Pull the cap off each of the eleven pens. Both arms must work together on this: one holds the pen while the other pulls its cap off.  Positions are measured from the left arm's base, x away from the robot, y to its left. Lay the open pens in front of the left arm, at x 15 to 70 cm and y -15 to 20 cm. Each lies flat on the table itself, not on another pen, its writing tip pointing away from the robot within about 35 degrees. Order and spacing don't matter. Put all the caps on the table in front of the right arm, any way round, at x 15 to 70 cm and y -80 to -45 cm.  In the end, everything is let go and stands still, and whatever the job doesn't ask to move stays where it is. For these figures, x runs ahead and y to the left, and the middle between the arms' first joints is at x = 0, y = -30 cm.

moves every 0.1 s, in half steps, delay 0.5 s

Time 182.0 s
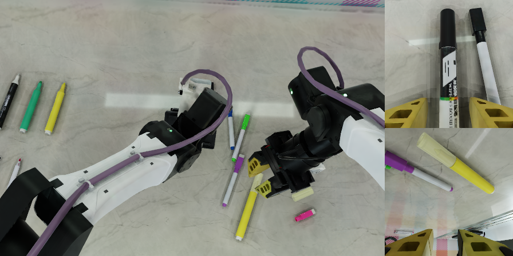C569 R528668290450584478538498407021 L497685329509580559599499487025

L498474498
L496446494
L491420488498502502490
R494498506500500502522 L485400479500518500490
R487498511500500502522 L481384471502534498490
R473496523498500504511 L476384463504548494490
R459498528496500506500 L474396461506556494490
R449498531493502510500 L472416463506560494490
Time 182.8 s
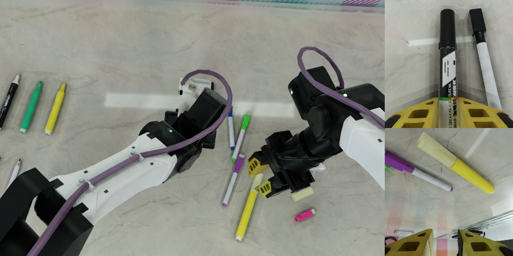C569 R528668290450584478538498407021 L497685329508580559599499487014

R447496527489502513500 L478428463508562494490
R443494525487504515500 L486430465509564490490
R443492523485504515500 L492428466513566487490
R441492517483504515500 L492426468515566483490
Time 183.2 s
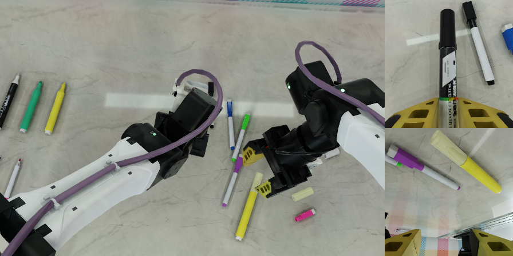C569 R526667293450584479538500408042 L493676322515583554596500474014

R439492513481502515500 L492428468515566483490
R438494509481502515500 L490430464515566483490
R436496505481502515500 L490434460515568483490
R438498497481504513500 L486440453513566485490
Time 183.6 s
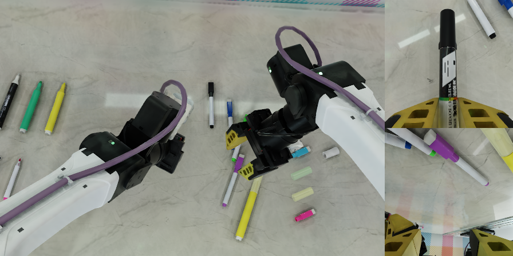C569 R518667301446582480539503408042 L486674314525586544587500450014

R442498493481504513500 L485444449511562487490
R453498490483504511500 L490450452509552490490
R457500490484504509500 L494454458507542490490
R463502488486504507500 L496458464506534490490
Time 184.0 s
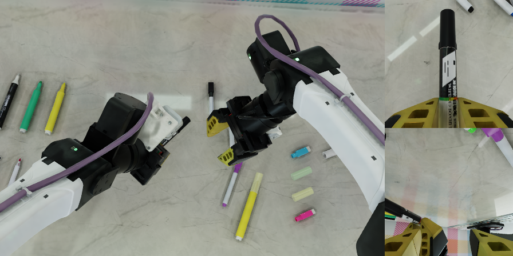C569 R508667307442578478539504408042 L481671308539585536571497429014

R465502488488504507500 L495458470506528490490
R470502491490502506500 L497458476506522490490
R472502493492502506500 L501458482506516490490
R474504495494502506500 L505460486506512490490
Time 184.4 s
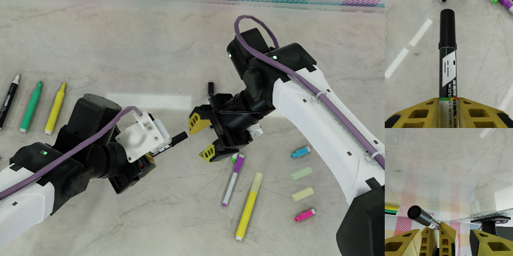C569 R500667307439575475539502408042 L478668303548583527552497415014

R474504491494502506500 L505460488506510490490
R476504493494502506500 L506460490506510490490
R480506491494502506500 L506460492506508490490
R482506491492502506500 L504464494506506492490
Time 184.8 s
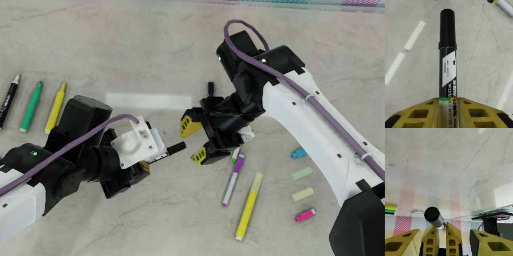C569 R497667306438574473539499408042 L476668300551583522543497410014

R486506491492502506500 L504478498504504494490
R488506491492502504500 L502492498
R490506491492502504500
R492506490492502504500
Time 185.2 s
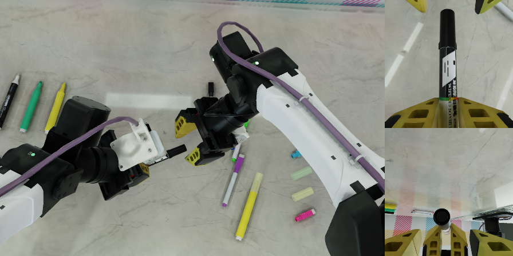C569 R494667306438574474539500408042 L477667299553582521541497409014

R492508490492500504500
R492508490492500504500
R493508488492500504500
R496508490494500502500
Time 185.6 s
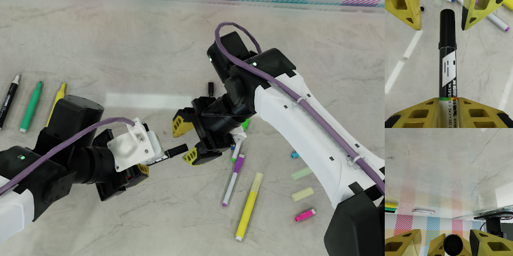C569 R493667306437574474538500408042 L477663298556580521538497408014

R498508494
R500504498
hold
hold
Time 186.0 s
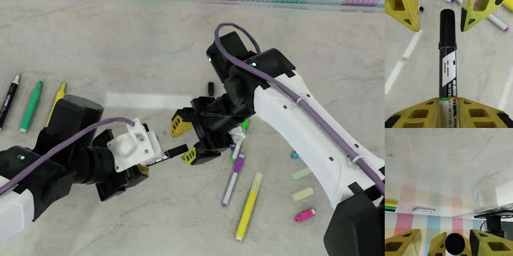C569 R492667305436573474538500407042 L477663298556580521538497408014

hold
R502502500500500500460
R502502500500500500460
R502500500500500500481
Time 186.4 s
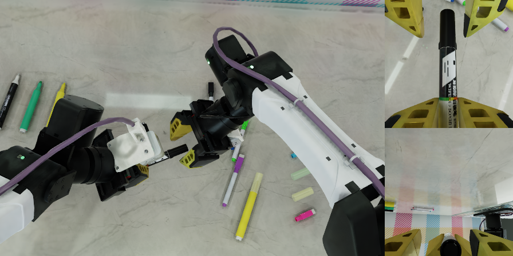C569 R492668304436571472538498407042 L477663298556580521538497408014

R502500502502500498487
R502500502502500498487
R502500502502500500487
R515500511502504496490 L496500492496500502490
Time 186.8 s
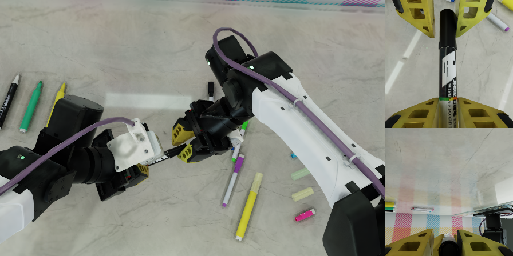C569 R492668304436571472538498407017 L477663298556580521539498408014

R525498523504506494490 L487502485492500504490
R540496530506508490490 L475506475485496511490
R550492538509510486490 L460508466481494517490
R562490547511514481490 L450510460475490523490
R573486556513516477490 L438514451471488527490
R592488540515514475490 L429518471473480525490
R593486509513510481490 L432514501483476519490
R580486464509502484490 L444504535496470510490
R572470450515496489490 L449500555502466506490
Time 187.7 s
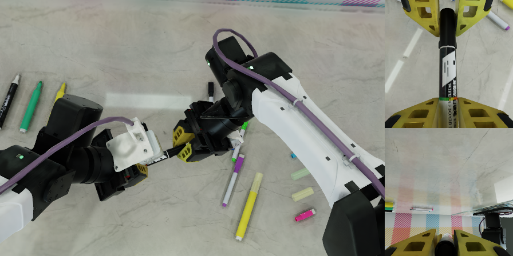C569 R492668304436571471538497407014 L477663298555581521539497408014

R566454459524492493490 L453500564506462504490
R566454467526492495490 L456498574510460504490
R573462468524494493490 L458500584512456503490
R576472464522494493490 L458502588514456503490
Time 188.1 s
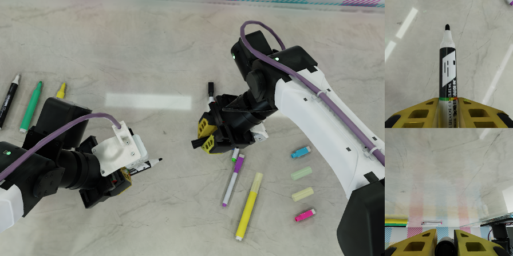C569 R506673307442578476529492405014 L467666294546587515547490412014

R576474460522492491490 L456502592514454501490
R574474460522492491490 L455498594516452501490
R572474460522490491490 L455496596516452501490
R574476458521490489490 L455494596518450501490
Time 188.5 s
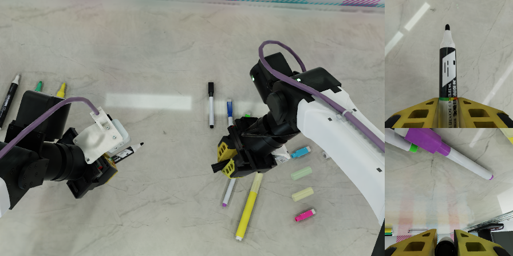C569 R515672297447581475531491405014 L460666300542588523561491421014

R576480458519490489490 L455498596518450501490
R576482456519492489490 L453500596518450501490
R576486456517492489490 L451504597518452501490
R576488452517490487490 L451508597518452503490
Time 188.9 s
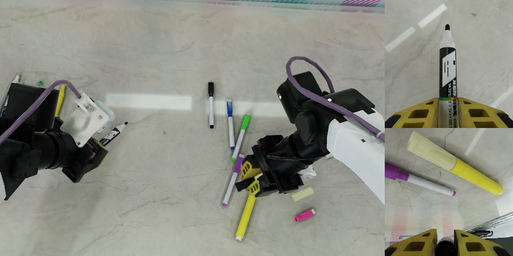C569 R526672288450584476531492405014 L453667309536587533576493435014

R574496454515490487490 L451516595518454503490
R574504452515490487490 L452522590520456503490
R570518457515490487490 L458530582518462503490
R562526465515490489490 L463532572518466503490
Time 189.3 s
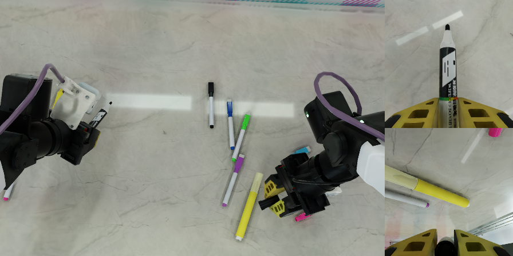C569 R536672280454586478533493406014 L447669317529586543588494452014

R545518482516490491490 L473522559516474503490
R534520494516490493490 L478520549516482503490
R524520501516490493490 L480518539514486503490
R522522501514492493490 L482524533510490504490
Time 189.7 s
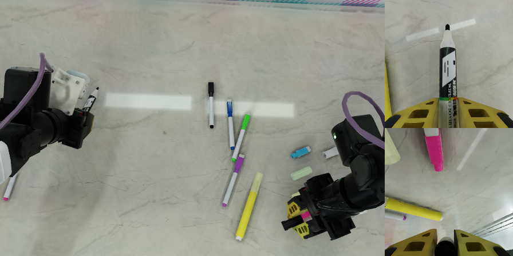C569 R547674271458588479533494406014 L441674326520585549595495469014

R520516503512494493490 L481528525508490504490
R518514507512496493490 L483530517504492506490
R516514507510496496490 L485530515504492506490
R514514505508496496490 L485530513504492506490
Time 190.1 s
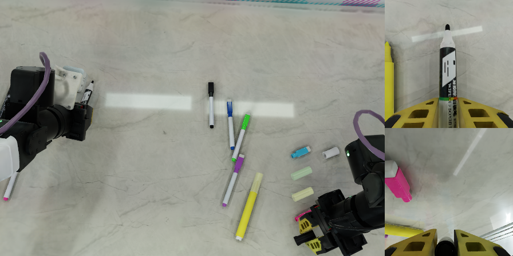C569 R552680266460589479535494407014 L439678331516583554597496477014

R514516503506496496490 L485532511504492506490
R514514501504496496490 L485530511502492506490
R512514501504496496490 L485528511504492506490
R512514501504496496490 L485526513504492506490
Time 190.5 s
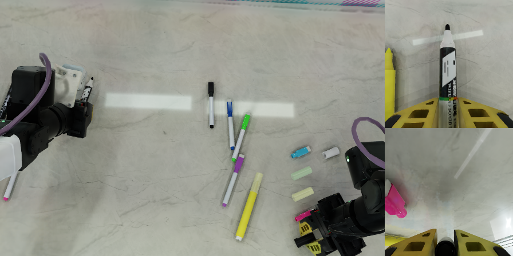C569 R553683266461590482536496407014 L439679333516581556598496478014

R512510501504496494490 L485524511504492506490
R512506499502496494490 L485522511502492506490
R512500499502496494490 L484520509502492506490
R512500499502496496490 L485520511502492506490
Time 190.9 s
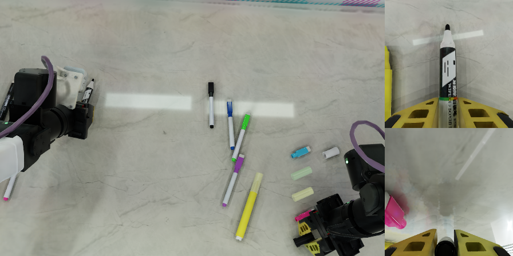C569 R553685266461591483536498407014 L438681333516581556598496478014

R512500499502496496490 L484520509502492504490
R512500499502496496490 L488516507502494504490
R510498500 L490508504
R508498498 L494500506
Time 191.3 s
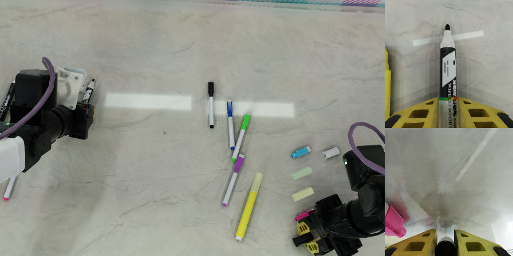C569 R554687267461591483536498407014 L438682333516581557598496478014

R504498498 L496500504
R502496498
R502496498
R500496498
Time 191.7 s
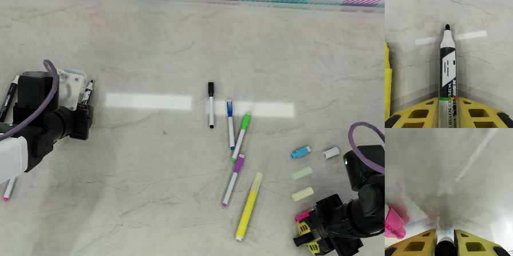C569 R554687267462591483537499407014 L437684333513581557598498481014

R500496498
R500496498
R500496498
R500496498
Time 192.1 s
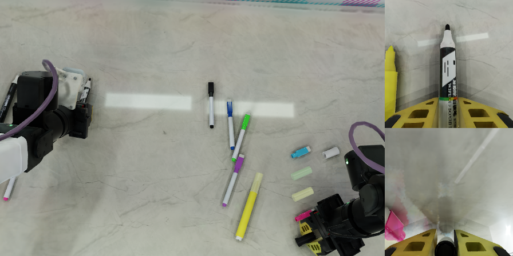C569 R555687267463592484538499408014 L436684334512580558598499482014

hold
hold
hold
hold
R498498502
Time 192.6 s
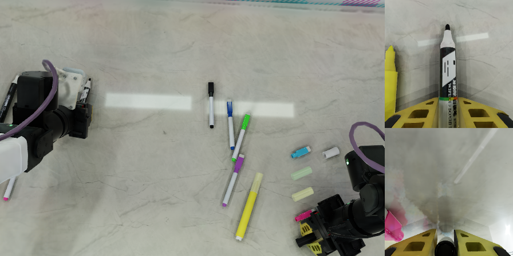C569 R555687267463591483538498408014 L436684334512580558598499482014

R498498502
hold
hold
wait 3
R498500502500500500515 L502500500500500500514
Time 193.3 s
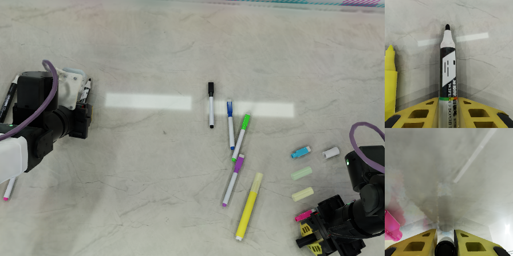C569 R555687266463591483538498408014 L436684334512580558598499482014

R498500502500502500515 L502500498500500500510
R498500502500500500512 L500500500500500500508
hold
hold
hold
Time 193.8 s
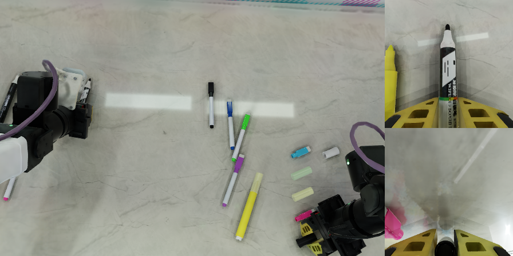C569 R555687266463592483538498408015 L436684334512580558598499482015

R500484502 L500484500
R500468502 L502470500
R496440504 L506442502
R490418508 L510414502
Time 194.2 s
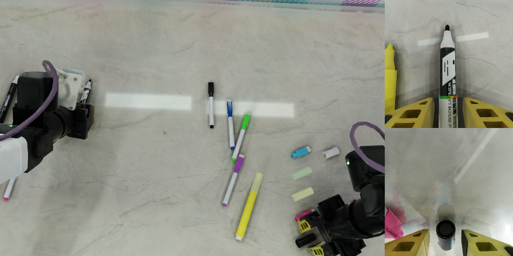C569 R555687266463592483538498408027 L436684334512581558598499482024

R475414513498502504500 L530390507504498500500
R461420512492502506500 L547376512506496500500
R441438515487502511500 L566390507506494500500
R429452522485504513500 L578414498504494500500
R425472526483504513500 L580436490502490500508
R425490526481506513500 L580444492502488502508
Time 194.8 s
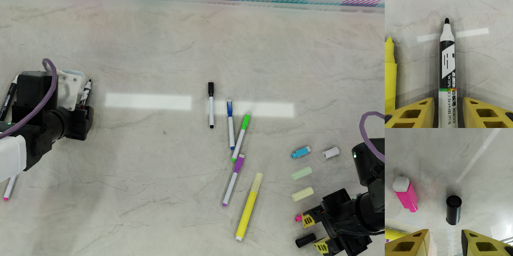C569 R555678269463592486538501408027 L436683333511583555598498482024

R441500521483506511500 L580448500504486502505
R453502516486506509500 L580456504504486502500
R470502509488506507500 L578474502502484502500
R480502507490504504500 L576492496498484502500
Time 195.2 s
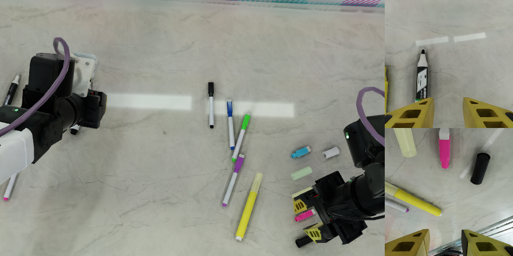C569 R546667274460591486540504408027 L447672334512581557598498482026

R486504505492504502500 L576496494498484504500
R488506503492502502500 L578492496500484504500
R488508501492502502500 L578484500502484504500
R490508500492502502500 L578484500502484504500
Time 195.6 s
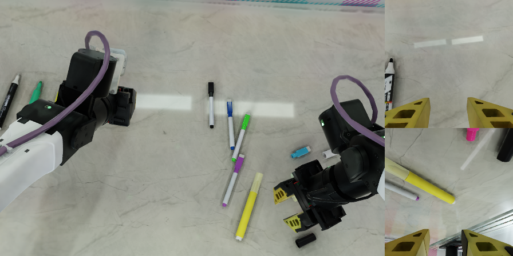C569 R539666277457588483539501408027 L461666334512580559599497484032

R490506500494502502500 L576488498500484504500
R494502500 L576492494500486504500
R496500502 L574500492498486506500
L574504490498486506500
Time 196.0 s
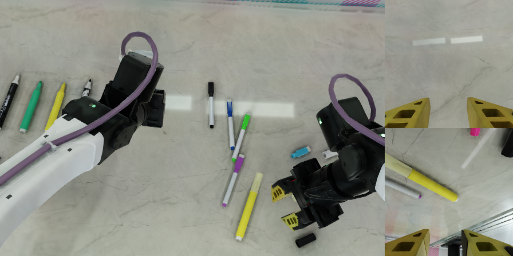C569 R538666278456588482538501408027 L475667333509581558599497488032

L566512491500486506500
L554516489500488506500
L540516490500488508500
L526514495500490508500
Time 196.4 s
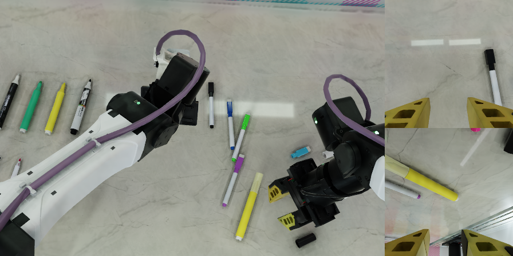C569 R537667277455587480537498407027 L490667334508580559600497491032

L518512497502490506500
L512510495502492506500
L510508496502494506500
L512504497502494506500
